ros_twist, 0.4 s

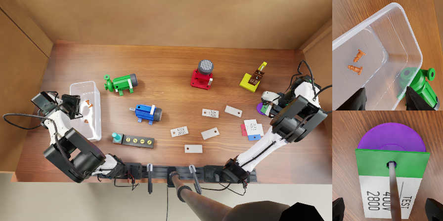R 326 -517 42, -1 1 -100, 88 -47 -1, 79. L 302 469 143, 69 7 -73, 70 -32 63, 37. Camera -37 23 930, 36 2 -93, 4 -100 -1

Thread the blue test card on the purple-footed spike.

right_twist: {linear: {x: -0.001, y: 0.008, z: 0.087}, angular: {x: 0.00, y: 0.00, z: -0.13}}
right_gripper: {position: 0.080}
left_twist: {linear: {x: 0.000, y: 0.001, z: 0.000}, angular: {x: 0.00, y: 0.00, z: 0.00}}
left_gripper: {position: 0.038}
